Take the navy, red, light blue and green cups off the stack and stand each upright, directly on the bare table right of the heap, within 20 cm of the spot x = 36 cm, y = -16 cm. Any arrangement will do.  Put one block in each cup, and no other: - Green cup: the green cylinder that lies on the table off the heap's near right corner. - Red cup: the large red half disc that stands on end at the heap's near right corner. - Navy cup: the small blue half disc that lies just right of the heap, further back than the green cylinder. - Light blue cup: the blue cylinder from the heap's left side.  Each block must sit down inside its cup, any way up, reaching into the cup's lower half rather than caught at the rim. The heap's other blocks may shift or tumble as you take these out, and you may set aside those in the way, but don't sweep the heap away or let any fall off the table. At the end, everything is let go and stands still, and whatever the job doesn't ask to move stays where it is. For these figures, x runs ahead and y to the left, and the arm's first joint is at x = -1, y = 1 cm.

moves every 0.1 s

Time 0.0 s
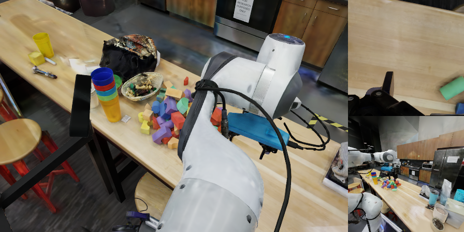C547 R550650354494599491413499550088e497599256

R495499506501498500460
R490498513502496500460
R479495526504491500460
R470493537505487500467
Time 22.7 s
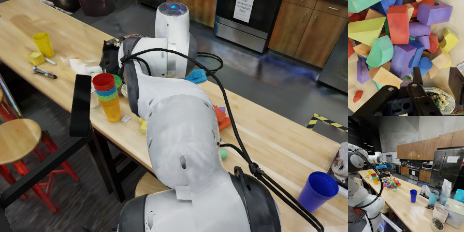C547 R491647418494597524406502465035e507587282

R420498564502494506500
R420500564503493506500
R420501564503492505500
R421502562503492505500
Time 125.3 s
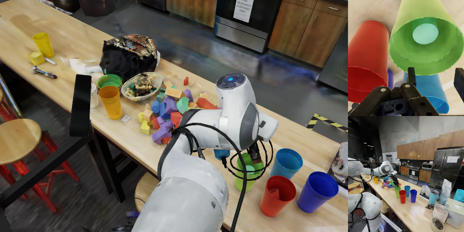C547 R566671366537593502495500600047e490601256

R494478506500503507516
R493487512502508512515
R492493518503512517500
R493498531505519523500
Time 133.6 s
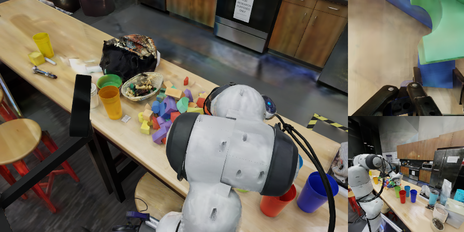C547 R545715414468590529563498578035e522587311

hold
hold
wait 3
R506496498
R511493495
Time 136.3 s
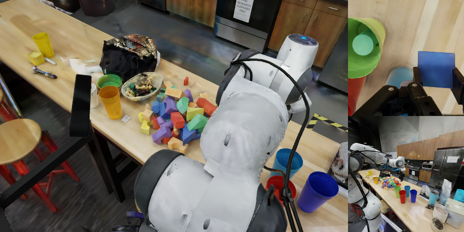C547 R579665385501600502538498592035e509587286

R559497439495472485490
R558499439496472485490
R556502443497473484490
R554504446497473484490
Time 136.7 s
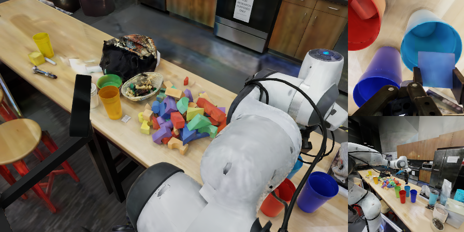C547 R599664364516599498511500599035e506588279

R548507453499481489490
R542508459500488493490
R536508468501494496490
R533508475501497498490
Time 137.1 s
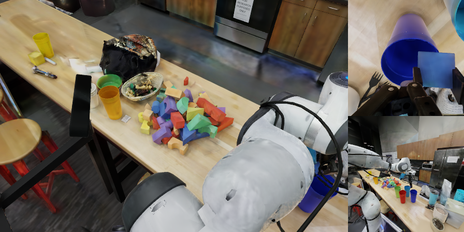C547 R611667349522598499499501600035e504590274

R527506484501498498490
R523505490
R518504498
R514503503
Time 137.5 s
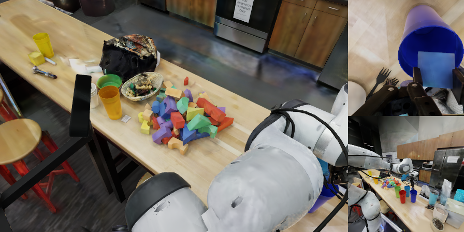C547 R615668344522598500499501600035e504590273

R511502506
R511502507
R511502507
R509502506
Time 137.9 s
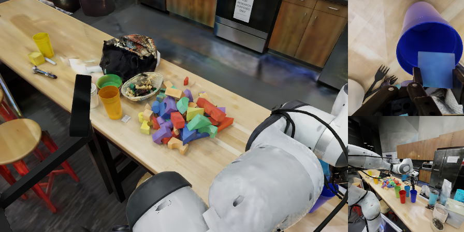C547 R616668345523597500498500600035e504590274

R507502504
R505501502
R503498501
R502496500
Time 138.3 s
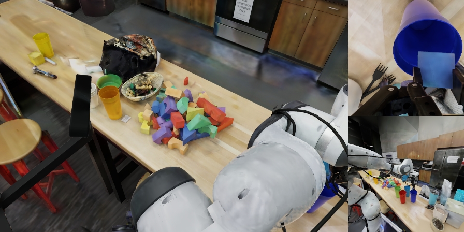C547 R617669346524597500497501600035e505589275

R501496500
R500497499
hold
hold
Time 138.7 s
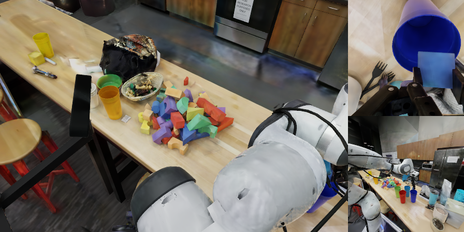C547 R618668346524597500497500600035e505589275

R498501499
R498501499
hold
hold
hold
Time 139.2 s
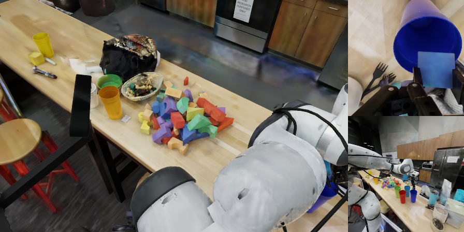C547 R618669346524597500497501600035e505589275

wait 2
R499506499
R498513497
R498524497
R498532497
R499527499
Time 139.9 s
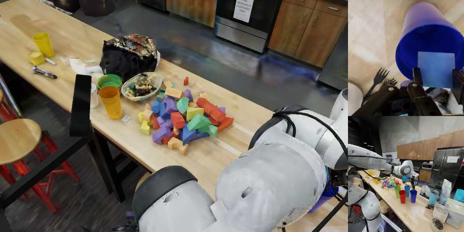C547 R617674345522597499497501600035e506589276

R500527500
R501523501
R501522501
R501517500
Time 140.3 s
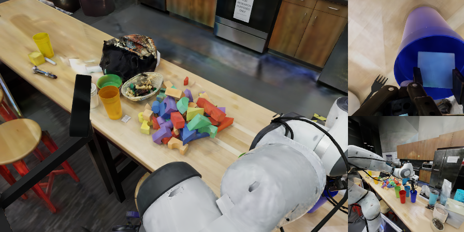C547 R617680345522598499496502600035e507588277

R501515500
R501513500
R500513501
R500512501
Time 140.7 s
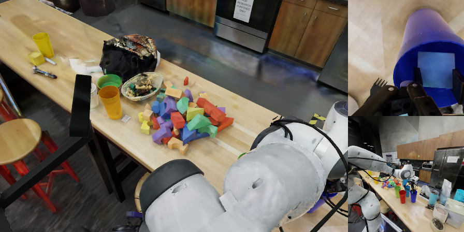C547 R617682345522598499496502600035e508588278

R500512501
R500513500
R501513500
R501511500502502498490
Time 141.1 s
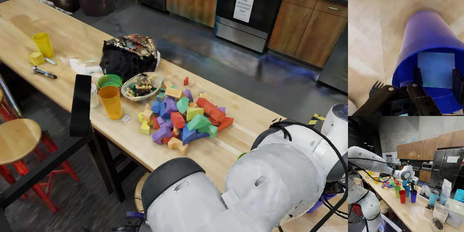C547 R617685345522598499496502600035e508588278

R501509500502502498490
R500506500
R500505501
R500504501501501498514
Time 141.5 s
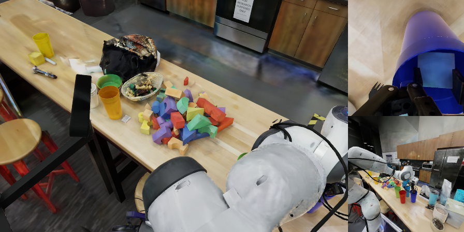C547 R617686344522598499496501600035e509588279

R500504501501501498512
R499504500501502499512
R499503500501502499505
hold
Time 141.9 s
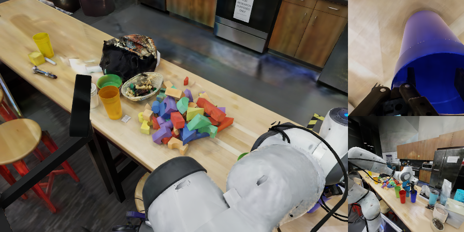C547 R617687345523597500497501600046e509588279

hold
hold
R499498500
R499498500
R499498500
R499498500
R499498500
R499498500
R499498500
R499498500
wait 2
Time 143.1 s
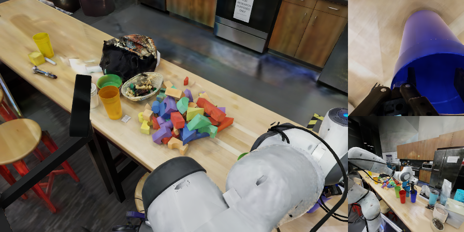C547 R617687345524597500498500600046e509588279

hold
hold
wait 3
R499492499
R499482499
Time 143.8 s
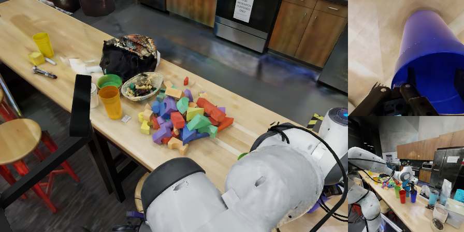C547 R617686345524597500498500600046e508588278

R500466500
R501452501
R499449504
R495452508
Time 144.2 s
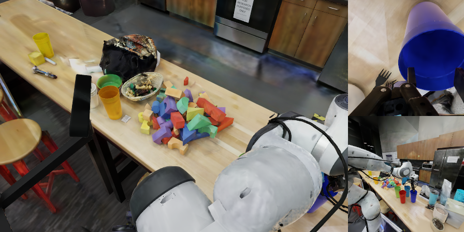C547 R617674344525597499499502600046e504589275

R487464516501498502540
R480474524502498503540
R467484538502499503540
R456491549503499503526
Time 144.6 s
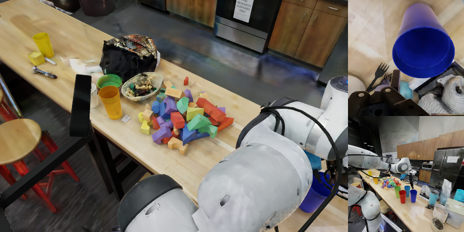C547 R611665348527596498498503600081e501590273

R444494560503499503512
R436495565503499504500
R431496567503499504500
R429496567502499504500
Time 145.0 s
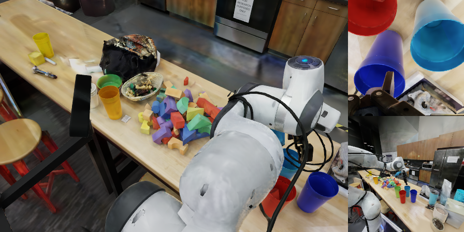C547 R593664366527596498498502600087e499591273

R430495567502499504500
R431494568502499504500
R432495570502499505500
R432496572501499506500
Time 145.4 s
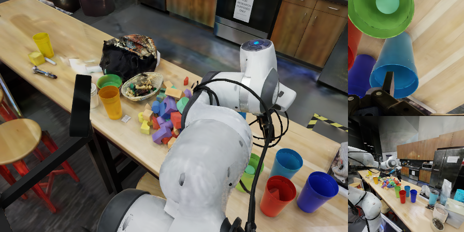C547 R572661383529596500498500600087e499590275

R432499574500499507500
R432501576500499507500
R431503577499499508500
R429505576498499508500
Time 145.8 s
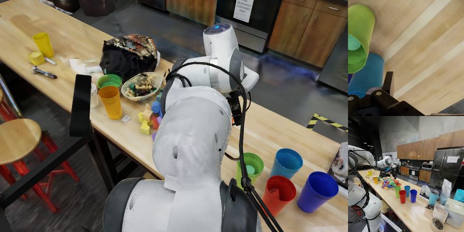C547 R551660400530595501497500600087e501588284

R427507575495499509500
R425508574492498510500
R424510573490497510500
R425512574490497510500
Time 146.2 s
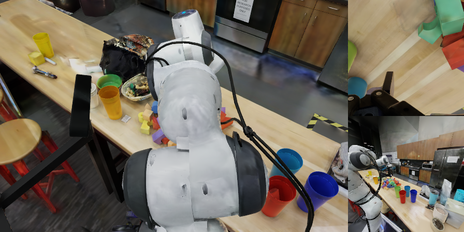C547 R529660417527596496496505600087e507587300

R427514574489497509500
R427515574489497509500
R426516574488497509500
R424517574488497509500
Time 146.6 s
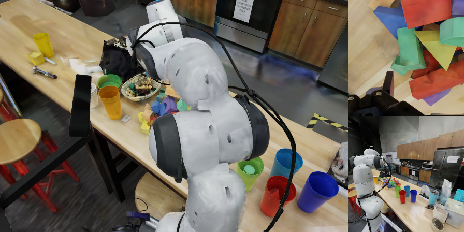C547 R507661433525596489492513599087e515591324

R425524571488497509500
R426531568488498508500
R435540559491499507500
R442547551493500506500
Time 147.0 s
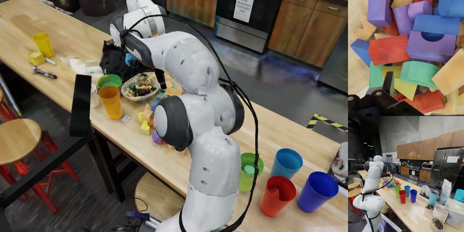C547 R487667449522596482489521597087e513607350

R454549540495500505500
R462545531496500504500
R471537522497500504500
R477530517498500503500
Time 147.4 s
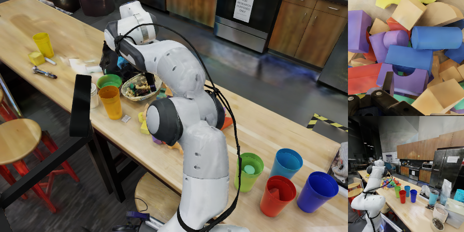C547 R477677456520596479489523597087e507619361

R484522511
R489516508
R491514505
R492513504
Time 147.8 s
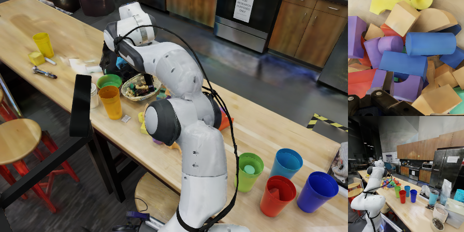C547 R476678458519596480490523597087e506622362

R492515504
R492515504
R492514504
R494511503
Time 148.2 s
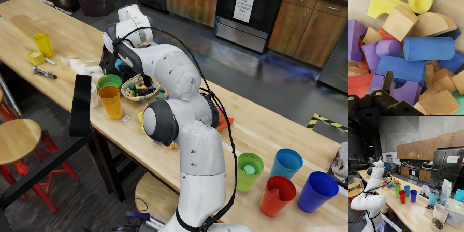C547 R475680458519596479490524597087e505624363

R497505502
hold
R501496500
R501495499
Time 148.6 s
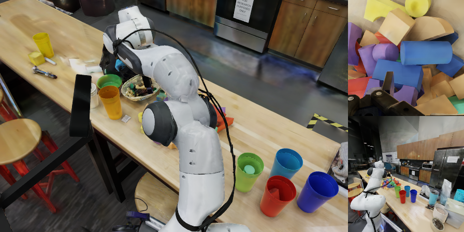C547 R474682459518596478489524596087e504626365

R500497498
R500499498
R499500497
R500500497
R500500497
R500500498
R500500498
R500500498
R500500498
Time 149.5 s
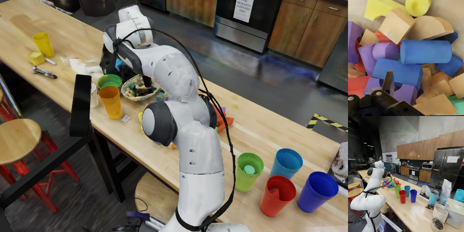C547 R474682459518596478488524596087e504626365

R500500498
hold
hold
hold
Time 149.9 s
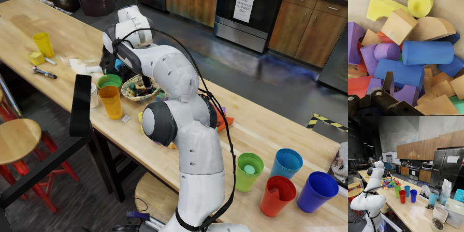C547 R474682458518596478488525596087e504625364

hold
hold
hold
hold
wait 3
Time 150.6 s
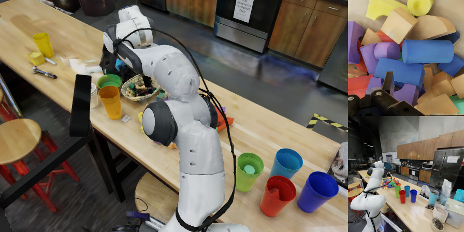C547 R474682458518596478488524596087e504625364

hold
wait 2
R502508499500501500500
R504516497500503500500
R508526495500505500500
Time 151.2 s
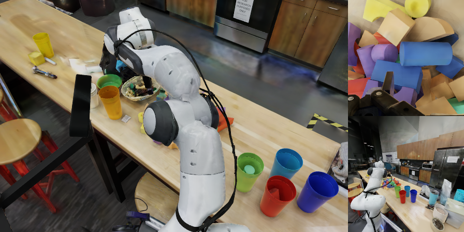C547 R474685459517596478489524596087e505625364

R511533492500507500500
R511532490500507499500
R510528489499507499500
R507522489500505498500
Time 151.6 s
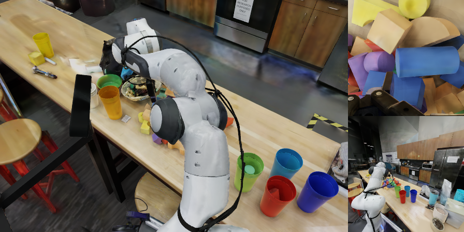C547 R477695457515596476495525597087e510622363

R504517491500503498500
R503515492
R502513493
R502509495
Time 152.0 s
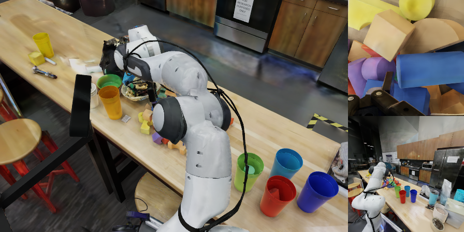C547 R479701455516596476496525597087e512620362

R501507496
R501506497
R500504498
R500504498
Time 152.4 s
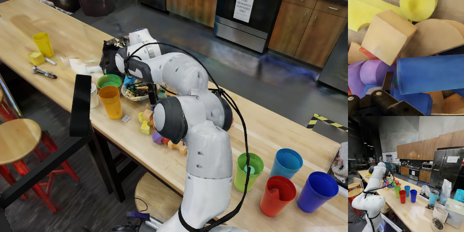C547 R479703454516596476496525597087e512620362

R500503499
R500504499
R500504499
R500502499
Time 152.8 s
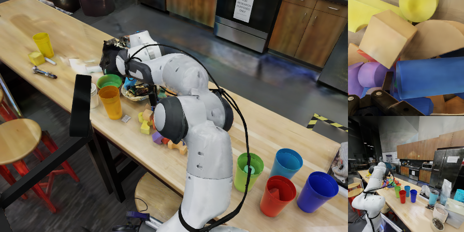C547 R479705454516596476496525597087e513619361

hold
hold
R499497500
R498497500
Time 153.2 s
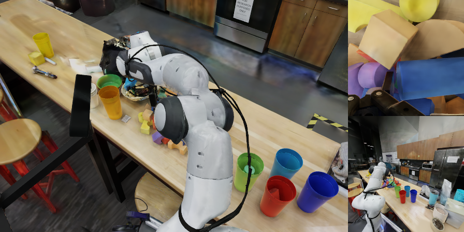C547 R480705454516596476496525597087e513619361

R499498500
hold
hold
hold
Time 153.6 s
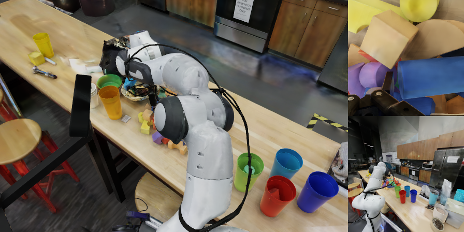C547 R480705454516596476497524597087e513619361

hold
R499501501500500500460
R499500501500500500460
R499500501500500500460
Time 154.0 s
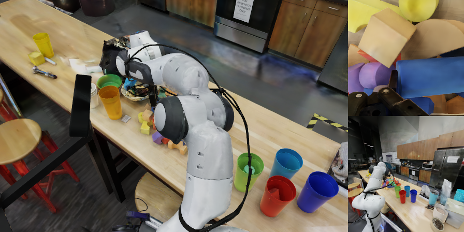C547 R480705454516596476497524597078e513619361

R499500501500500500460
R499500501500500500460
R499500501500500500460
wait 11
R498494500
R495487500
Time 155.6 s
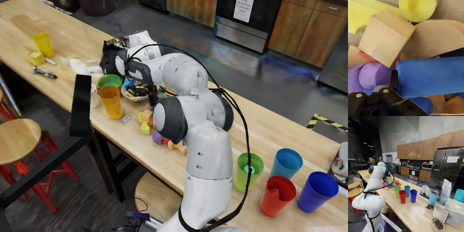C547 R479704454516596477497524597078e512619361

R493479500
R492473498
R493462497
R493453495
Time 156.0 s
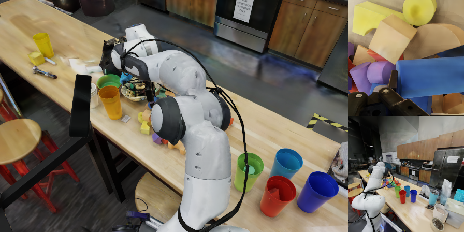C547 R476697454516596477497524597078e511618360

R501443489503496502490
R508437484507493504490
R518440476510489505490
R527445470511488505490
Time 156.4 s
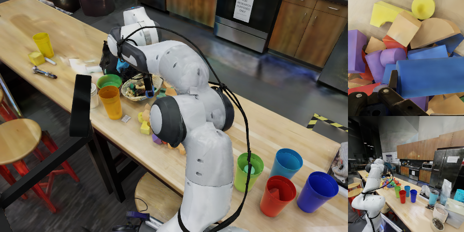C547 R475678454511598485491516598078e511610353

R532461467510488504490
R534474466509489503490
R532487470506488501490
R530495473504487500490
